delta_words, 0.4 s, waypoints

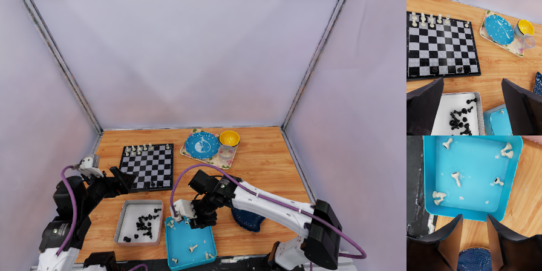R -3 738 243, -48 86 -19, -34 2 94, 36. L -284 621 355, 22 31 93, 92 -37 -10, 86. Camera 886, 1 74 67, 100 -1 0

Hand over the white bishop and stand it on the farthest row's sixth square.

R left 28 down 39 near 61 tipaway 4 ccw 14 tipright 5 open 1 L right 0
